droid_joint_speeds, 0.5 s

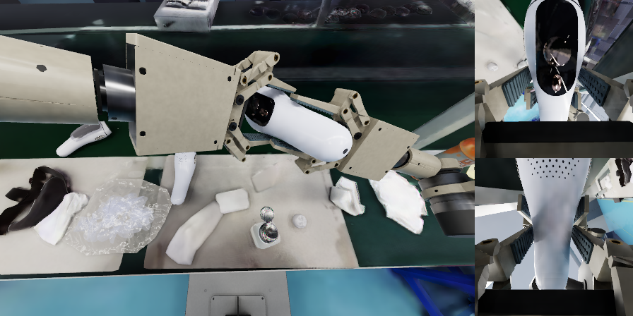R joints 52 79 104 105 86 93 -57, 516 -66 362, 7 94 34, -55 32 -77, 53. L joints -97 86 35 -97 18 -10 81, 546 -60 343, 36 -77 -52, 57 -26 78, 66. Base. Head 0 63. Camera 383 0 526, 45 0 -89, -1 -100 0

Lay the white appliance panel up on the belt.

[-0.33, 0.07, 0.12, -0.13, -0.02, 0.21, -0.09, 0.37, -0.14, 0.14, 0.02, 0.31, -0.13, -0.55, 0.00, 0.68, 0.000, 0.000, 0.000, 0.00, 0.00]
